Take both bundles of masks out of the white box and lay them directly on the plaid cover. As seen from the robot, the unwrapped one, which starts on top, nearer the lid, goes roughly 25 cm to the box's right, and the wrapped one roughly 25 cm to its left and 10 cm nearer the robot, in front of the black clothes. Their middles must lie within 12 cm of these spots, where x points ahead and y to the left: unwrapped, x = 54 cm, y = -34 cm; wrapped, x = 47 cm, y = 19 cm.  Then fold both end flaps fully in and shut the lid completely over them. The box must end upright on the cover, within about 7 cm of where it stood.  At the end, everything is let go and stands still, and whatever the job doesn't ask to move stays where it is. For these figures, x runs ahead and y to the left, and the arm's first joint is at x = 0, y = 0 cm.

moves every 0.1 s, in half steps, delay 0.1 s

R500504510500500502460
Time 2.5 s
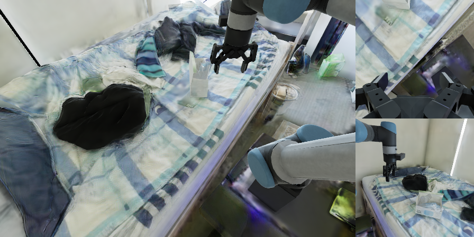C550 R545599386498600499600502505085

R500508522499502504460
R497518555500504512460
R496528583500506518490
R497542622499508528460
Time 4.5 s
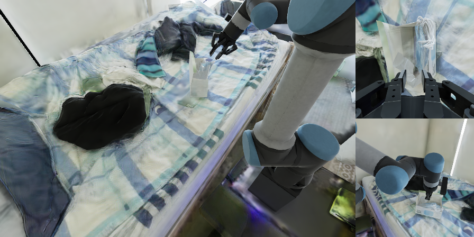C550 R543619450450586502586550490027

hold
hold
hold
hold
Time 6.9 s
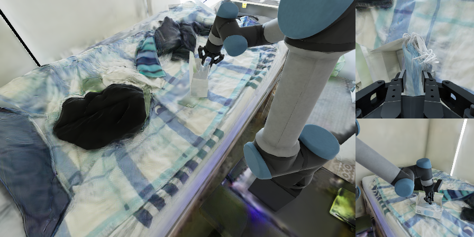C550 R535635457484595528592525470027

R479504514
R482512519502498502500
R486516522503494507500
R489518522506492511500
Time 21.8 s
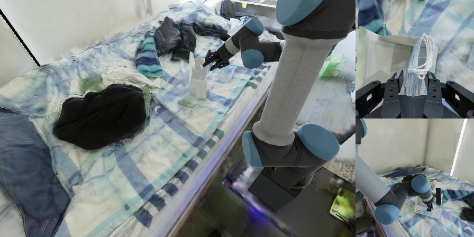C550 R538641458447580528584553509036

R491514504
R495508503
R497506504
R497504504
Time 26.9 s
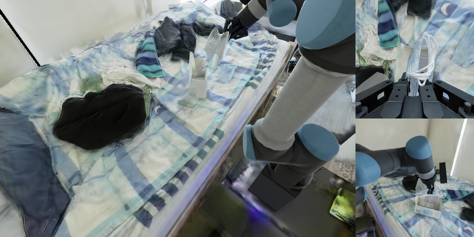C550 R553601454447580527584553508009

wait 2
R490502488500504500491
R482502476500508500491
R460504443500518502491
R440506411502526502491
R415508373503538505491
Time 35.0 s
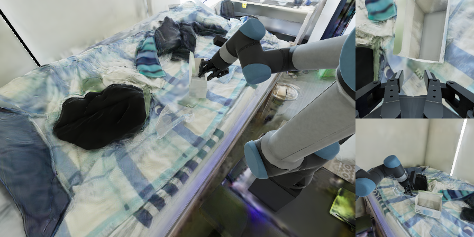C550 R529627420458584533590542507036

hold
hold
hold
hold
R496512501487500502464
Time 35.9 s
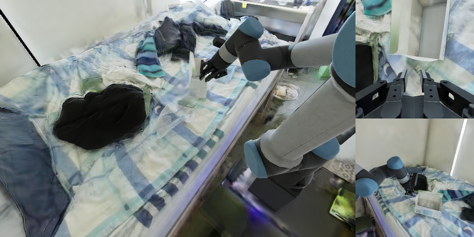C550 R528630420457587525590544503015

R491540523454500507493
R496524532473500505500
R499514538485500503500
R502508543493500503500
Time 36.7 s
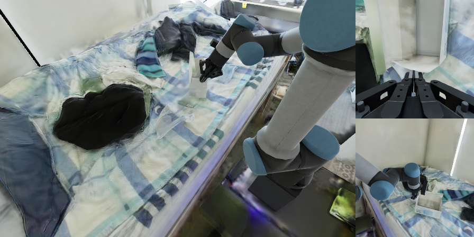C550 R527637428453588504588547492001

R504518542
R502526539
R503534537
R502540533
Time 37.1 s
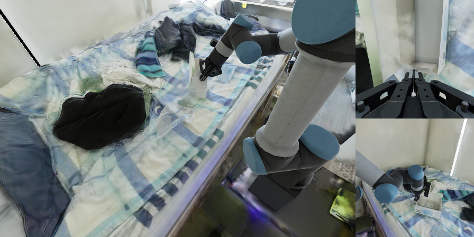C550 R528640433453588504588547492001

R503544527
R502542521
R501538515
R500528508
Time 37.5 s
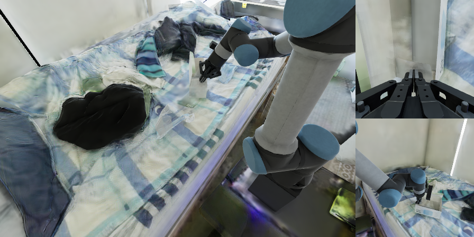C550 R528645436453588504588547492001

R499520504
R500512500
R500508498
R500494498
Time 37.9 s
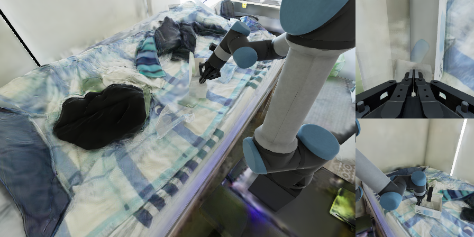C550 R528646437453588504588547492001

R500484498
R503456507
R505428517
R512408543
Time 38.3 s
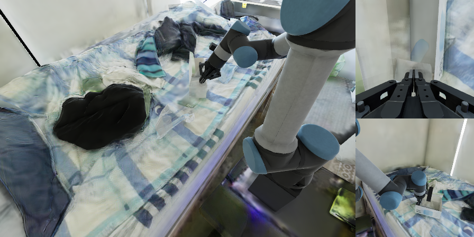C550 R528645437453588504588547492001

R518396567
R520402575
R520410577
R516428562
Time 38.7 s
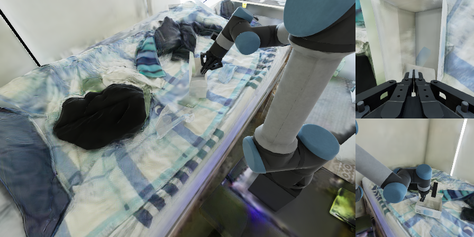C550 R530633444453588504588547492001

R513446549
R508464532
R506478520
R502486511
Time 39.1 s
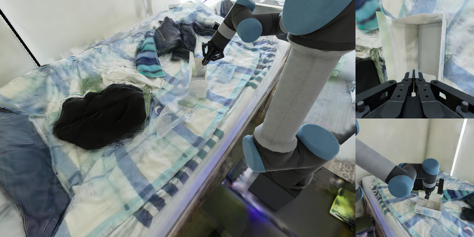C550 R532627450453588504588547492001

R501492506
R501494504
R500496502
hold
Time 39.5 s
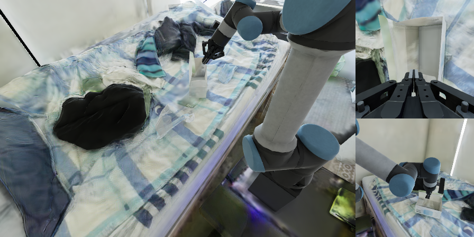C550 R532627450453588504588547492001

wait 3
R499500514
R499502526
R497502565
R495504597
R495506631500498500499
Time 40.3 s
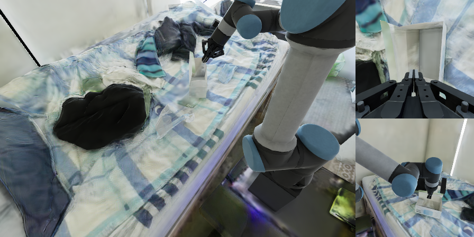C550 R532626454453588504588547492001

R492508655
R493510662
R493512660
R494534623
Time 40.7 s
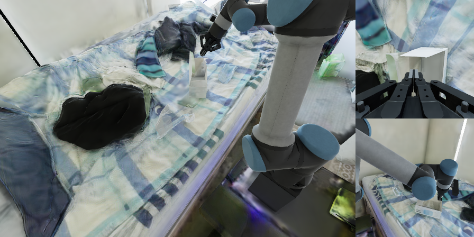C550 R531627471453588504588547493001

R495554587
R496556542
R498552508
R497538483
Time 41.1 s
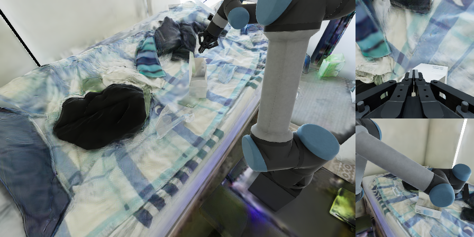C550 R530632483453588504588547493001

R496526467
R496520458
R495514452
R495514452
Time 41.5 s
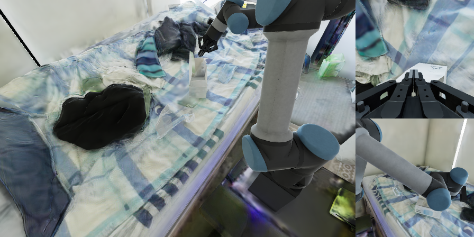C550 R530635480453588504588547493001

R495514452
R495520454
R495524454
R496532458
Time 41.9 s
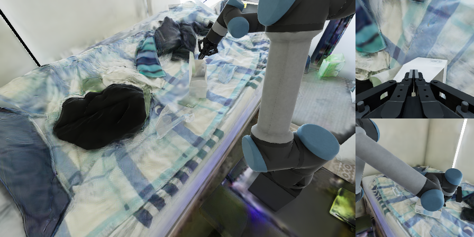C550 R530638475453588504588547493001

R496540460
R496544469
R497546475
R498544481
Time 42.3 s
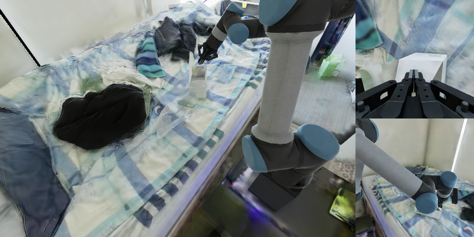C550 R529642471453588504588547493001

R499542485
R498534489
R500524492
R499516494
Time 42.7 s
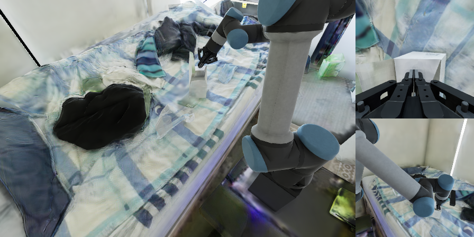C550 R529646470453588504588548493001

R499512494
R499496494
R499482494
R500446480
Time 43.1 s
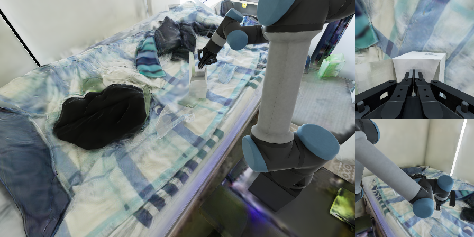C550 R529646470453588504588548493001

R502412468
R505380442
R507360422
R509364414
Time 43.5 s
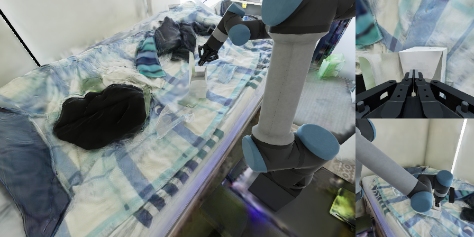C550 R529638466453588504588547493001

R509374412
R508402428
R507426442
R505452462
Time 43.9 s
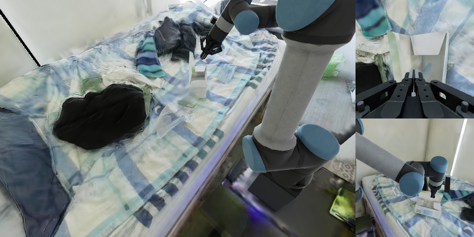C550 R530622456453588504588547493001

R505472476
R503484486
R502490492
R501494494
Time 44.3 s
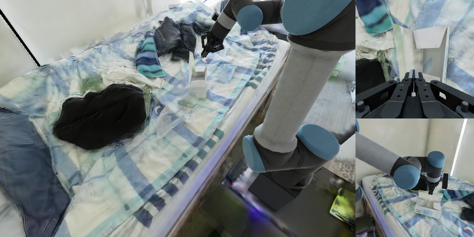C550 R531619453453588504588547493001

R503496496
hold
hold
hold
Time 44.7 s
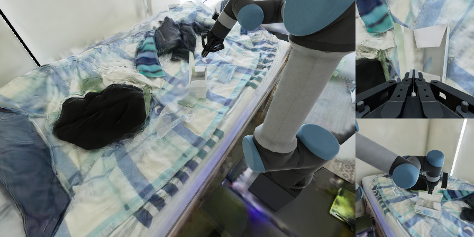C550 R531619453453588504588547493001

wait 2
R487502502500500492499
R475502503499500485499
R438504506496500467499
R407504508496500450499
R375504512494500436499
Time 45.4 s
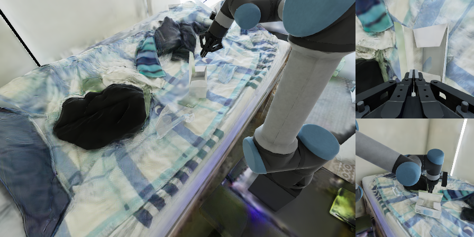C550 R528619453458591503591542493001

R355504512495500424499
R367518513495500430499
R384532510498500438499
R424548505498500459499
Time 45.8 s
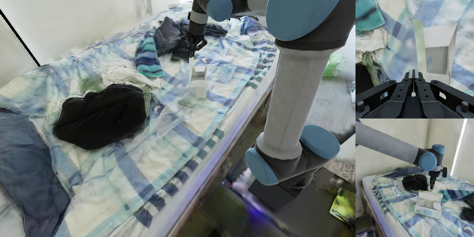C550 R513620454485599500599515492001

R458562504499500473499
R492554500499500485499
R516542499499500494499
R531526500
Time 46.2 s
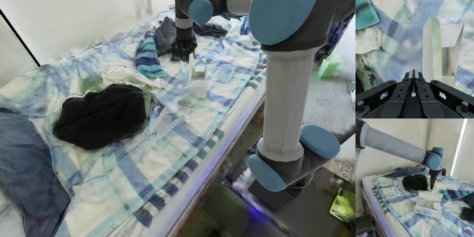C550 R507626454500600500600500492001

R539518498
R545510499
R547508497
R549508497
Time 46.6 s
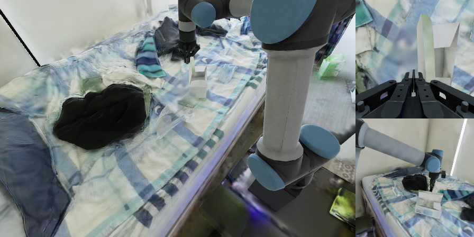C550 R512628454500600499600500492001

R549510497
R547512497
R547516497
R549524497
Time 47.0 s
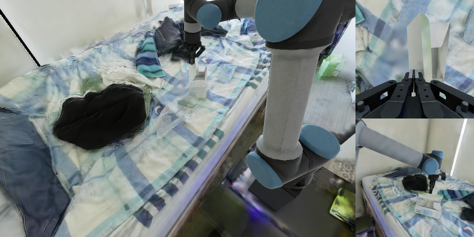C550 R518630454500600499600500492001

R552532496
R551540498
R551548498
R545556497
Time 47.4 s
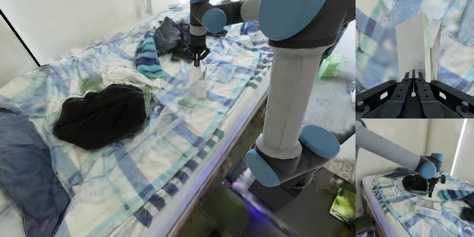C550 R524633453500600499600500492001

R541562498
R531562498
R523562498
R515558499
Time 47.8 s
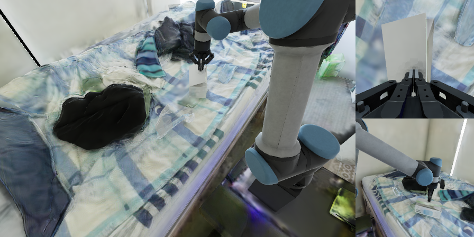C550 R529641453500600500600500492001

R510552500
R506538501
R502526500
R500518500
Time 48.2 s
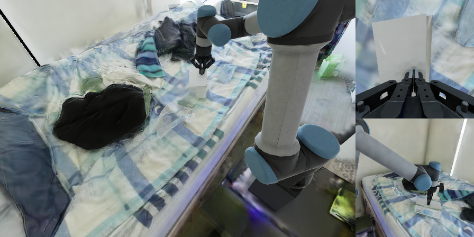C550 R530646453500600500600500492001

R500512500
R500510500
R500508500
R500506500
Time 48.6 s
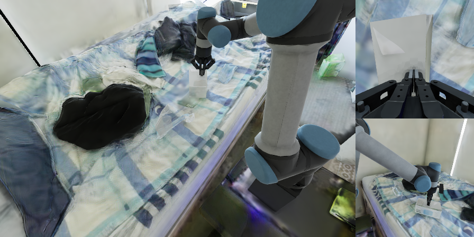C550 R531647453500600500600500492001

R500504500
hold
hold
hold
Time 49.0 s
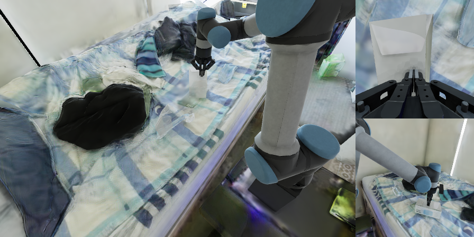C550 R531647453500600500600500492001

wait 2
R500488500500500500540
R500476500500500500540
R502442500500500500540
R504408501502500500540
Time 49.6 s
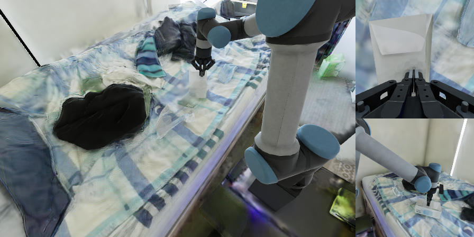C550 R531647452500600499600500492007

R517378495504500523540
R533360490505500546540
R540362485507500558540
R544372484508500563540
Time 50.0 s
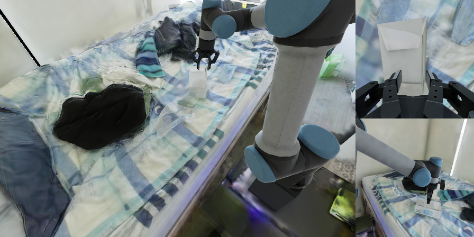C550 R533633452490599500599510492051

R538398485506500552534
R529422487506500542519
R518448491505500527506
R511466494503500517500
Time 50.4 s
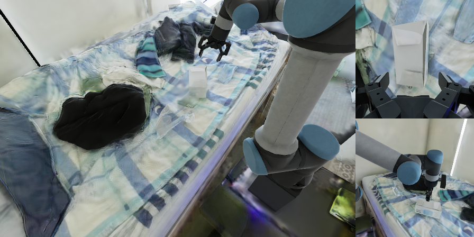C550 R537623450470596502595530492083

R505480495502500509500
R503486496
R500490498
R500492498
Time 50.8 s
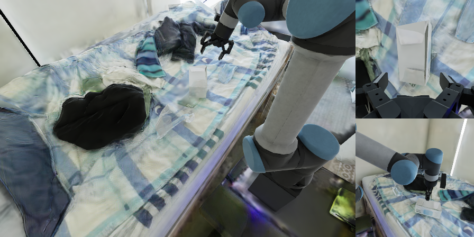C550 R538620450466594503594535493085

R500494498
R500496498
hold
hold
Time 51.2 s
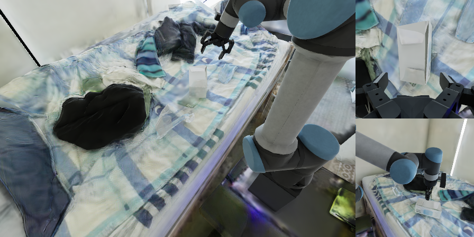C550 R538619450465594503593535493085

hold
hold
hold
hold
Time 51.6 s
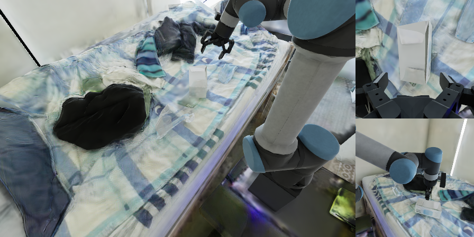C550 R538619450465594503593535493085

hold
hold
hold
hold
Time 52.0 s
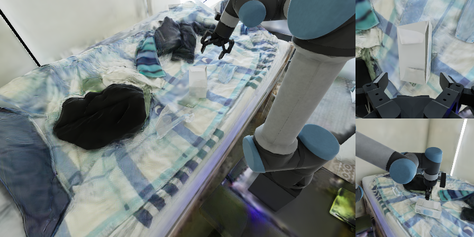C550 R538619450465594503593535493085

hold
hold
hold
hold
